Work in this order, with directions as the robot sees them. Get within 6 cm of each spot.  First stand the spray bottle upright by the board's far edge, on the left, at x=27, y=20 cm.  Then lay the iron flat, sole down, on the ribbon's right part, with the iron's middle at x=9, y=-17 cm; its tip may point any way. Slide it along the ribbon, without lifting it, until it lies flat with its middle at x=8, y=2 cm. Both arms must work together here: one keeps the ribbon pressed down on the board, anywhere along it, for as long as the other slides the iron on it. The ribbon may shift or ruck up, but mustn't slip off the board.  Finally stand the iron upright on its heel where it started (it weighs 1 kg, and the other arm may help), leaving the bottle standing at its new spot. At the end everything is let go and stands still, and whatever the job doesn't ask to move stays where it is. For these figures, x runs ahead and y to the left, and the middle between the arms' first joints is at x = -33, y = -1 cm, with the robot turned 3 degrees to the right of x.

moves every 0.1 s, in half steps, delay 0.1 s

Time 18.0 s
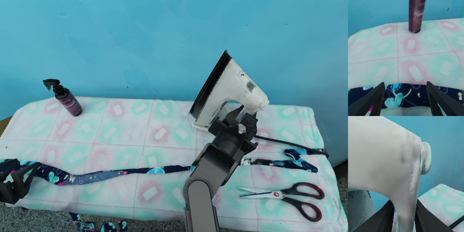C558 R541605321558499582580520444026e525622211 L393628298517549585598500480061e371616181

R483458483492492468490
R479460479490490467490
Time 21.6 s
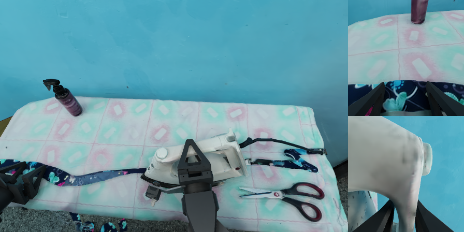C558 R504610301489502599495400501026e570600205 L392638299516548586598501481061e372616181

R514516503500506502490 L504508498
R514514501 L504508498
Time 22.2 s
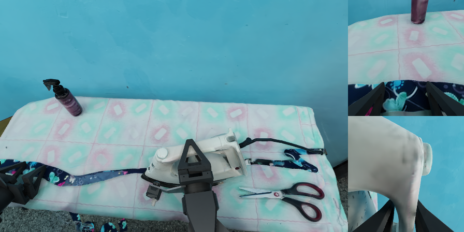C558 R504610301489501599496400500026e570600205 L392638299516548586598501481061e372616181

R512512501 L504508498
R510512501 L504508498
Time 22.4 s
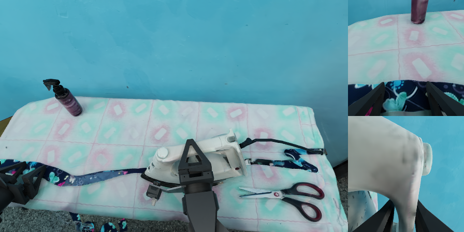C558 R505610301489500599497400500026e570601205 L392638299516548586598501481061e372616181

R508512501 L504508498
R506512500 L504508498
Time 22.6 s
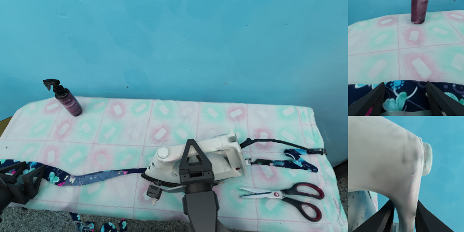C558 R505610301490500599497400500026e570601205 L392638299516548586598501481061e372616181

R504512500 L504508498
R504508500 L504508498
R502504500 L504508500
L504508498
R502504500 L504508498
L504508498
L504508498
L504508498
R494502500 L504508498
R486502499 L504508498
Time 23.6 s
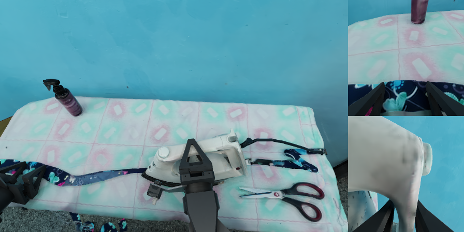C558 R505610302490500599497400500026e570601205 L392638299516548586598501481061e372616181

R468502498 L504508498
R452504495 L504508498
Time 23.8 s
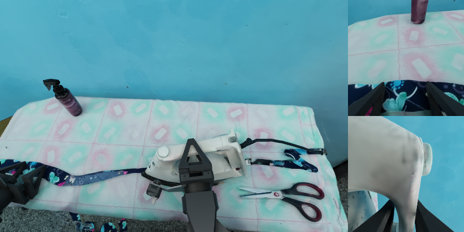C558 R505610302492500600496400500026e569602205 L392638299516548586598501481061e372616181

R427502495 L504508498
R409500492500492502490 L504508498
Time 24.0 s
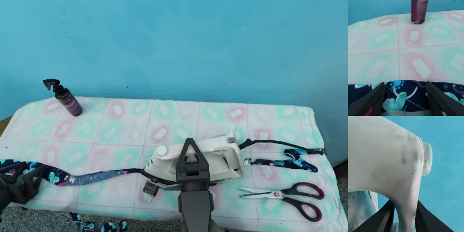C558 R503610302495500600496400500026e566604206 L392638299516548586598501481061e372616181

R393500491500490504490 L504508498
R395502489498490504490 L504508498
